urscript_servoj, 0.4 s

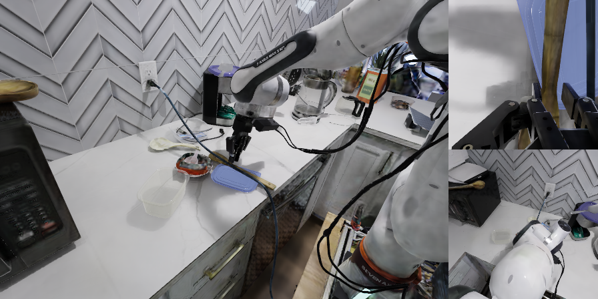R joints -1 2 -12 -130 22 127 -26, 502 -54 38, -1 29 -96, 4 96 29, 29. Camera 163 511 504, 47 -69 -55, -80 -60 7
servoj([-0.0222, 0.0331, -0.2031, -2.2691, 0.3861, 2.2146, -0.4452])
rq_move(170)

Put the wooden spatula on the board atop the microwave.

servoj([-0.0145, 0.0404, -0.1890, -2.3165, 0.4048, 2.2999, -0.4501])
